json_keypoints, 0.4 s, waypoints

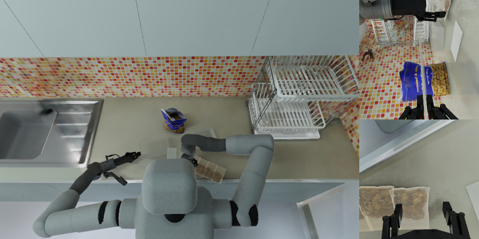R 315 -59 32, 3 -1 -100, 44 90 0, 62. L 344 214 98, 38 -92 0, 0 0 -100, 5. Camera -120 -24 1184, 54 1 -84, 0 -100 -1
{"right": {"points": [311.3, -57.4, 151.5, 296.8, -95.8, 31.4, 333.0, -22.1, 31.6]}, "left": {"points": [298.7, 325.1, 97.9, 344.3, 214.1, 85.3, 344.3, 214.1, 110.3]}}

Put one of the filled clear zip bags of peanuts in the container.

{"right": {"points": [319.5, -37.8, 150.1, 305.0, -76.2, 30.0, 341.3, -2.1, 30.3]}, "left": {"points": [298.4, 324.9, 97.7, 344.1, 214.0, 87.6, 344.1, 214.0, 107.6]}}
